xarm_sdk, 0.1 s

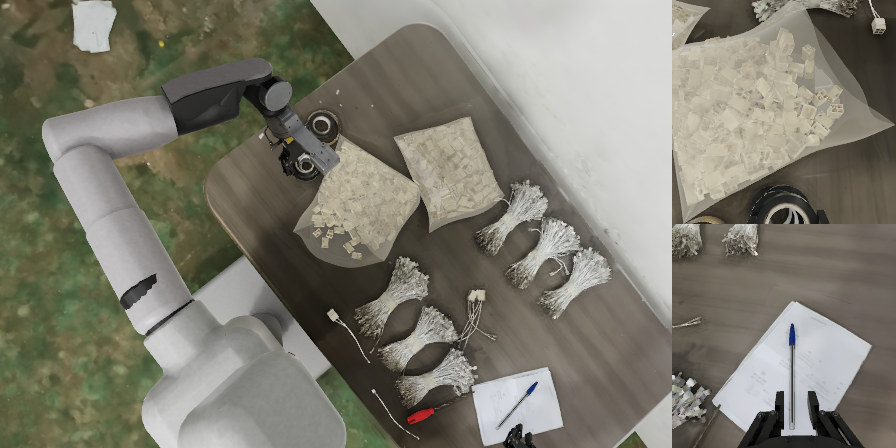R 372 -489 103, 64 10 -76, 14 -99 -1, 21. L 358 296 76, 4 -48 -88, -100 -9 0, 58. Camera 170 170 1222, 14 -2 -99, 78 -61 12
right.set_servo_cartesian([371.8, -489.0, 102.7, -179.5, -40.4, 7.8])
right.set_gripper_position(256)
left.set_servo_cartesian([357.9, 295.7, 76.2, -180.0, -28.6, -85.0])
left.set_gripper_position(703)

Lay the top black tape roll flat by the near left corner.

right.set_servo_cartesian([371.8, -488.1, 103.6, -179.5, -40.6, 8.0])
right.set_gripper_position(264)
left.set_servo_cartesian([359.0, 298.6, 76.1, -179.8, -28.4, -85.1])
left.set_gripper_position(225)
